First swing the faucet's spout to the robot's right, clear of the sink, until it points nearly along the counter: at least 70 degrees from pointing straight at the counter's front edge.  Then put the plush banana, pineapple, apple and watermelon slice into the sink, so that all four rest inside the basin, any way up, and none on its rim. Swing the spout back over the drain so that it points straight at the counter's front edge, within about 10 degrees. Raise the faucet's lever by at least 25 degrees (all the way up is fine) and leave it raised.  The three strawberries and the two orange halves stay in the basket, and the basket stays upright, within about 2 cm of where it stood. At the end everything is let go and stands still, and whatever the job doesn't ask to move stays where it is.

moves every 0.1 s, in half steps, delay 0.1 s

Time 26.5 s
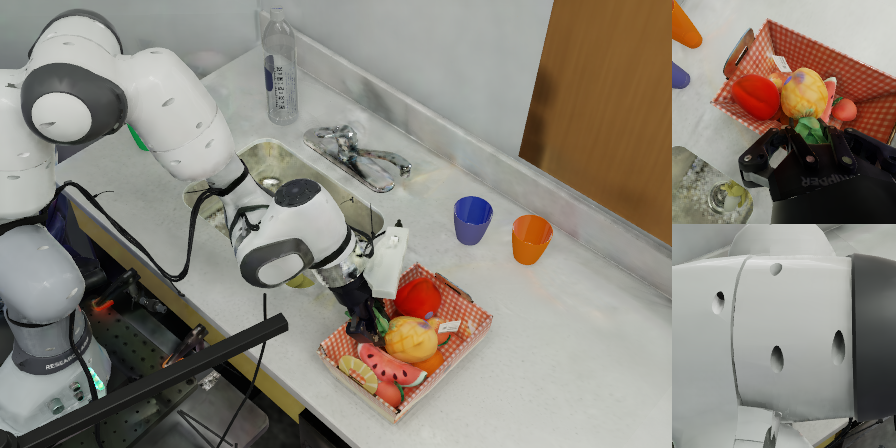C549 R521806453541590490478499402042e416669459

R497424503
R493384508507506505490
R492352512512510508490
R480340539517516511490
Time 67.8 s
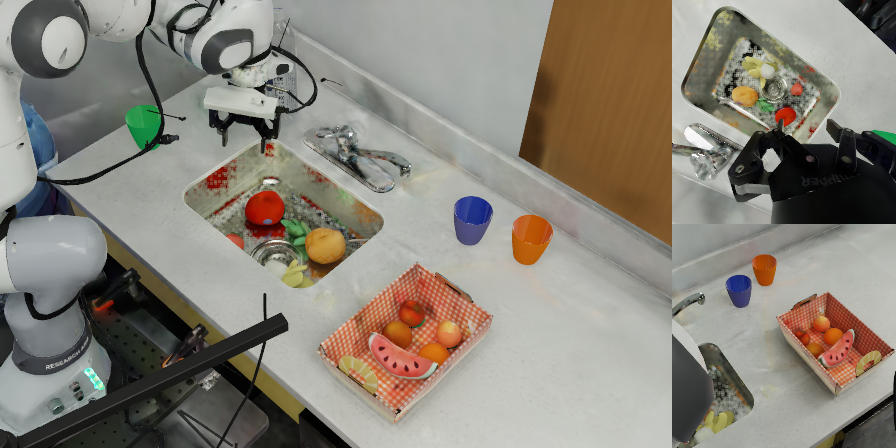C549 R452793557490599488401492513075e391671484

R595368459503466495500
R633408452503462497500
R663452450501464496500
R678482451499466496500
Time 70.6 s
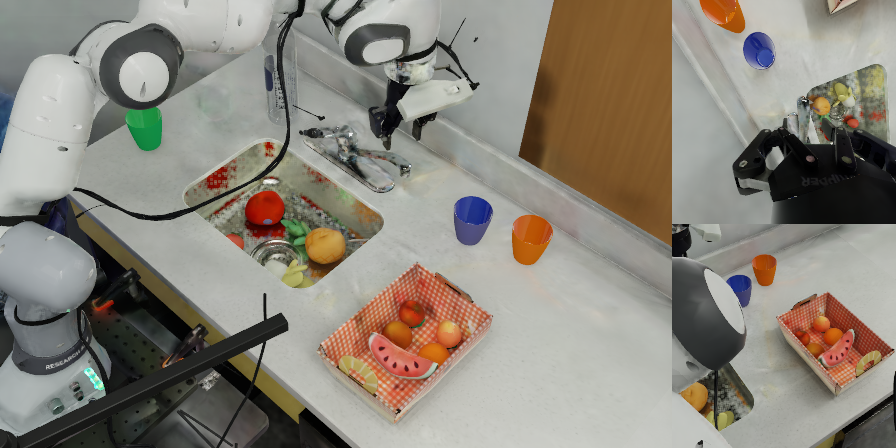C549 R530779543499600500410499456059e424692493

R503580497
R503586495
R491564488503508493500
R480538482504516491500
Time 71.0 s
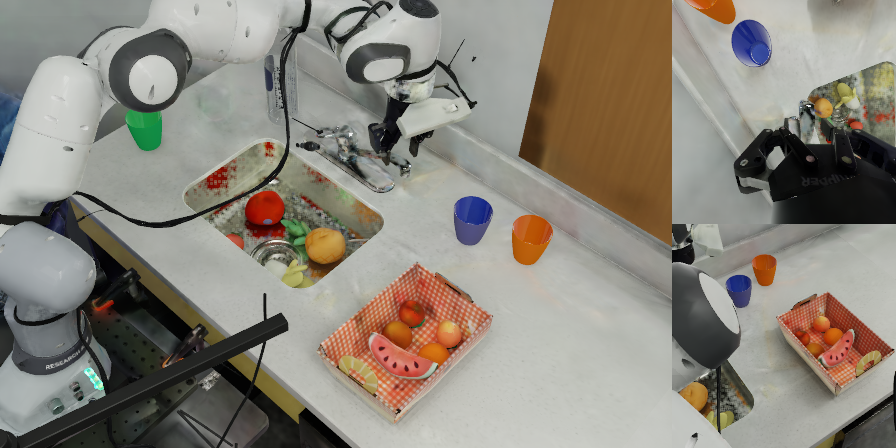C549 R530789543497600499410497456058e425695495

R463514473504526491500
R446496469506532490500
R420486462508544492500
R398484455510552492500
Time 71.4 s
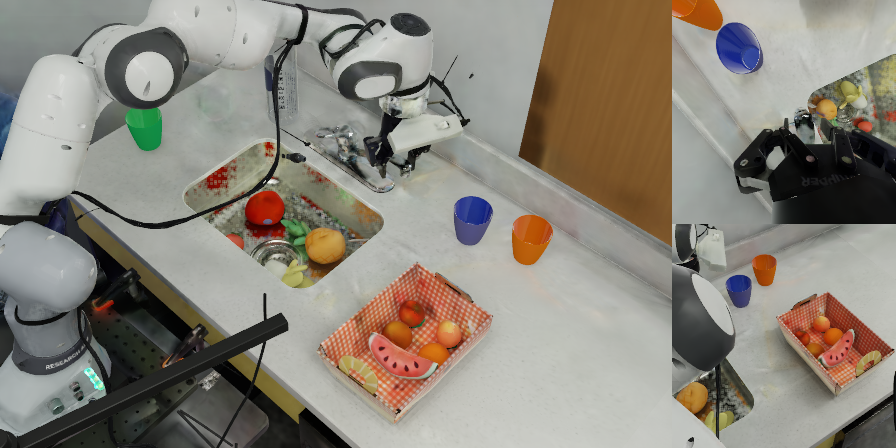C549 R528795541500600500406500465058e422693496

R380484455513558493500
R366488458513560493500
R357492466515562495500
R353494473516562497500
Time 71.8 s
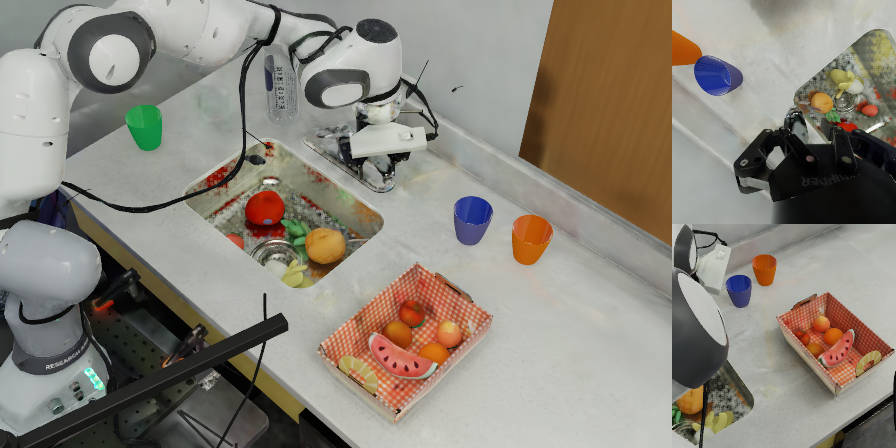C549 R517794537505600503401505491058e411683492

R353496483516560497500
R355496491516560499500
R359498500516558499500
R360498508516558499500
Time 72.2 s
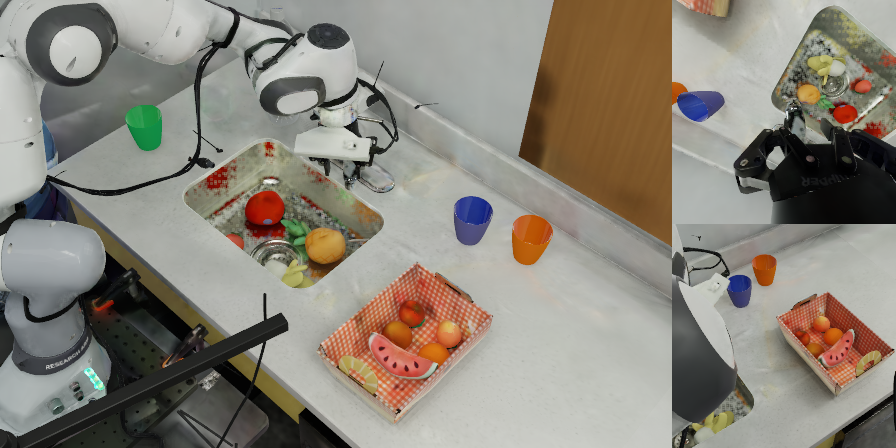C549 R501793537508599507403507522058e400674486

R367500519516556499500
R371500528516556500500
R383502536518552500500
R396502537517548502500
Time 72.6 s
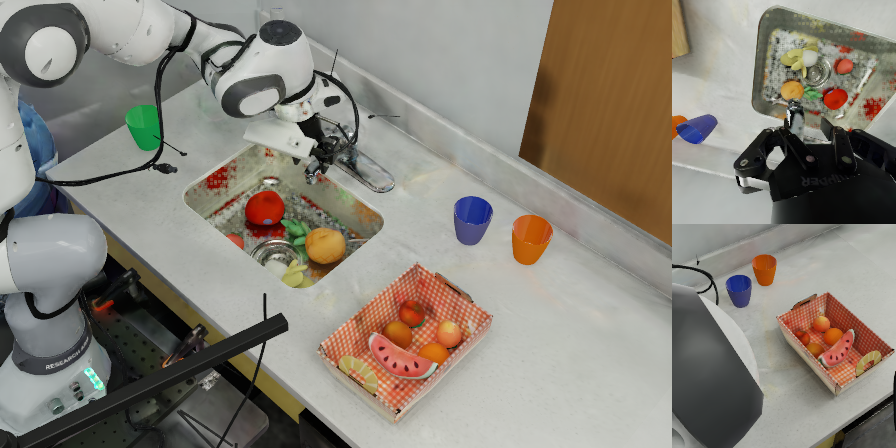C549 R485793543512599510413506549058e393669479

R420504526515538501500
R438504516511528502500
R459504501508516500500
R471504490506508501500
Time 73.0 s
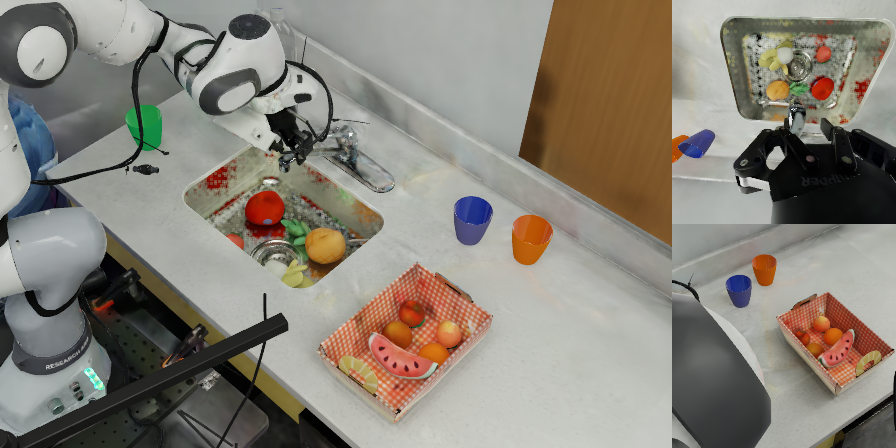C549 R476792549514598513424503564058e389667477

R477504487504504501500
R476504485
R477504487
R477504487
